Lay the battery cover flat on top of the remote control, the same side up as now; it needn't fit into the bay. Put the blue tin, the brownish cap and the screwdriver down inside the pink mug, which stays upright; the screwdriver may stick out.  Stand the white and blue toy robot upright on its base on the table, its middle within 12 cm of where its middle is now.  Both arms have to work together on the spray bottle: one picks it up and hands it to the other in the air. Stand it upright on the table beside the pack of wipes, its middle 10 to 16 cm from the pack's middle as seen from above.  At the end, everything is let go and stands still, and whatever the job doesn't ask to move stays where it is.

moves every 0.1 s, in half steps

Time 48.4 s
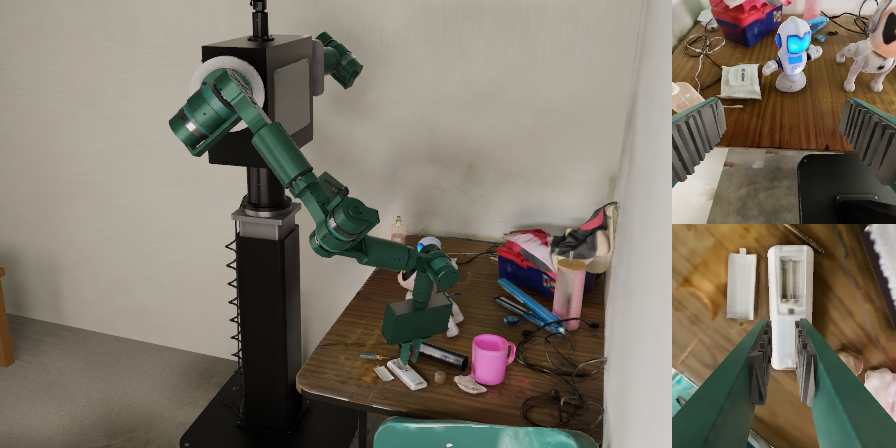C520 R544718618491597523592500539016e497619564 L520680763578558475469499405082e469626851 E500548

R500500500500500500500
R505500496
R505500496
hold
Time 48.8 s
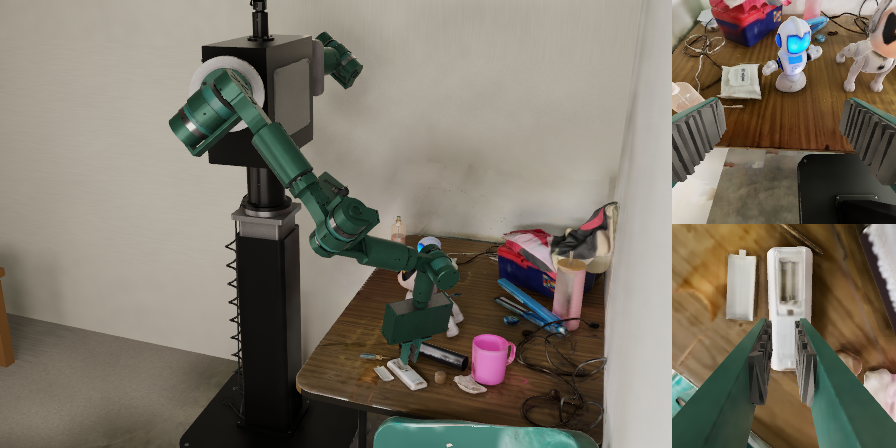C520 R544718618490597523592500540015e497619564 L520680763578558475469499405082e469626851 E500548

hold
R485508500500504500521
R468516500500508500521
R451526499500510500513
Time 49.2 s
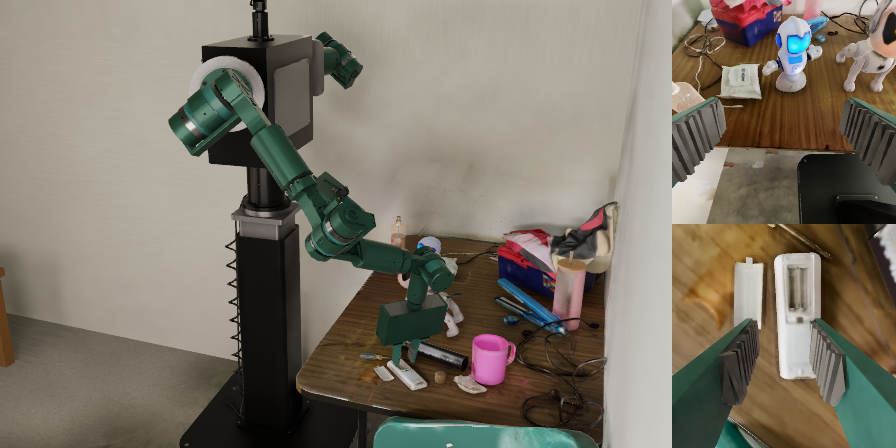C520 R539720619491597524593500536035e494621562 L520680763578558475469499405082e469626851 E500548

R441532498500512500500
R451528497500510500500
R465520496500506500500
R483508499
